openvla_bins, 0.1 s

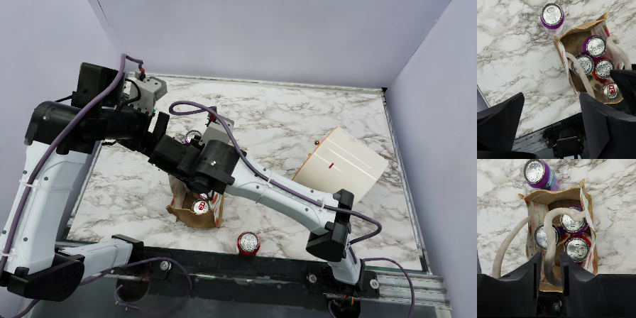R -99 16 686, -7 -29 96, 93 32 17, 25. L -213 -48 643, 29 -10 95, 87 43 -22, 73. Camera 855, 2 -48 -88

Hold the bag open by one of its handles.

128 128 128 128 128 128 47 128 128 128 128 128 128 205
